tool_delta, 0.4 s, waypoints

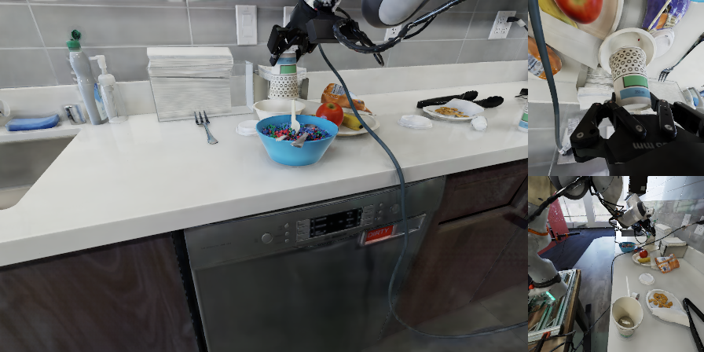R 52 75 742, -36 76 55, -85 -3 -52, 66. Camera 248, 0 50 87, 100 0 0

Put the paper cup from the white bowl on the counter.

R510486425505526460499
